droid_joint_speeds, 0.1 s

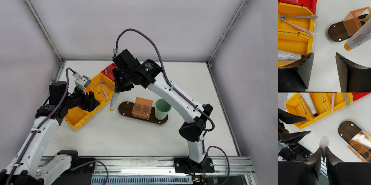R joints 52 115 133 -67 1 32, 284 86 287, 42 50 -76, 42 -85 -33, 11. L joints -2 58 46 -26 34 12, 279 209 194, 64 -58 -51, -59 -79 17, 51. Camera -115 3 862, 55 -3 -83, -1 -100 3

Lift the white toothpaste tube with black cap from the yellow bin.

[-0.09, -0.01, 0.05, -0.14, 0.09, -0.19, 1.00, -0.31, 0.15, 0.14, -0.10, -0.85, -0.51, 0.45]
